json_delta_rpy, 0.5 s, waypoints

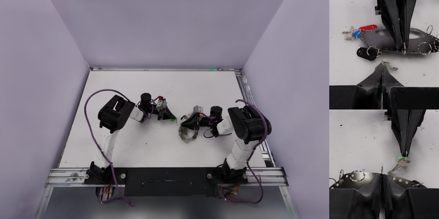R 275 -102 51, 12 98 -13, 99 -13 -7, 2. L 322 -48 51, -22 -97 -6, -97 22 4, 2. Camera -110 11 854, 52 -1 -86, -1 -100 0

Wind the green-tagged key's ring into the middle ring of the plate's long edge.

{"right": {"position": {"x": 13.2, "y": -1.7, "z": 4.2}, "rotation": {"roll": -0.4, "pitch": -2.9, "yaw": -2.0}, "grip": 0.00}, "left": {"position": {"x": -14.6, "y": -3.2, "z": -10.5}, "rotation": {"roll": 1.5, "pitch": 4.2, "yaw": -1.7}, "grip": 0.00}}
